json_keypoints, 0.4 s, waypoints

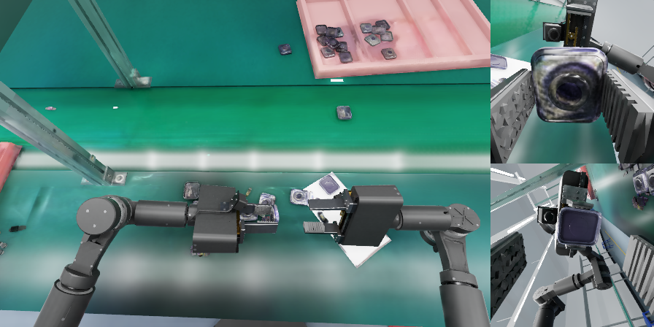R 483 -74 146, 0 100 -1, -42 -1 -91, 63. L 480 13 144, 0 -99 -15, -85 -8 51, 40. Camera 367 45 636, 43 3 -90, 2 -100 -2
{"right": {"points": [483.1, -193.7, 147.2, 500.6, -73.4, 184.1, 465.7, -74.0, 108.4]}, "left": {"points": [479.3, 131.4, 162.8, 454.0, 10.3, 159.8, 505.5, 15.3, 128.9]}}

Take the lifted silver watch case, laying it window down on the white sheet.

{"right": {"points": [479.6, -177.8, 150.8, 497.0, -57.6, 188.1, 461.9, -58.0, 112.3]}, "left": {"points": [479.1, 109.1, 150.8, 459.6, -10.9, 160.8, 500.0, -10.8, 142.3]}}
